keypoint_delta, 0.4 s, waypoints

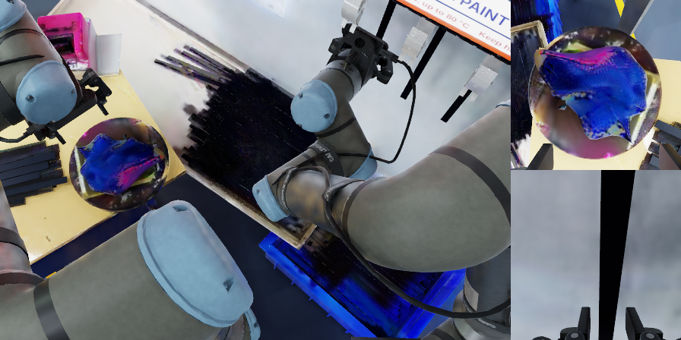R 246 924 597, 51 49 71, 81 -1 -58, 34. L -320 886 401, 10 99 -12, -78 0 -63, 88. Camera 1903, 0 94 33, 100 0 0

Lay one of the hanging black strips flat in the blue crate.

R501502503528500480473500519 L500500500500500500500500500
